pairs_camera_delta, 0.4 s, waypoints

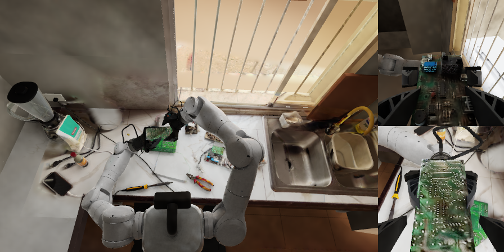R -123 32 1131, -66 45 60, -15 -86 48, 89. L -156 38 1131, 82 -38 -42, -14 -86 49, 65. Camera 1280, 2 -50 -87

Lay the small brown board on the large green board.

R: position x=-1 y=+0 z=+0 rotation rx=+0.0 ry=+0.0 rz=-0.1 grip=-41 | L: position x=+0 y=+0 z=+0 rotation rx=+0.0 ry=+0.1 rz=+0.0 grip=-40
